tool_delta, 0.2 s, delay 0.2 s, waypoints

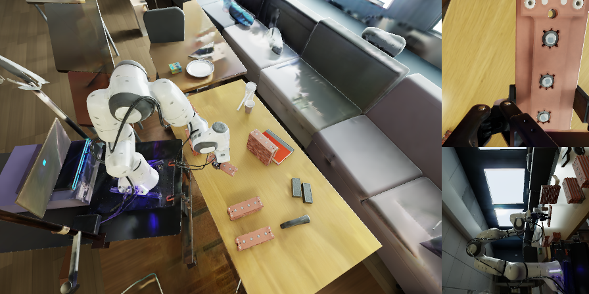R 9 1026 533, 2 100 -1, 58 0 82, 61. Camera 1173, 1 84 54, 100 -1 0

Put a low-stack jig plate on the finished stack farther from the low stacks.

R427475497501503474459
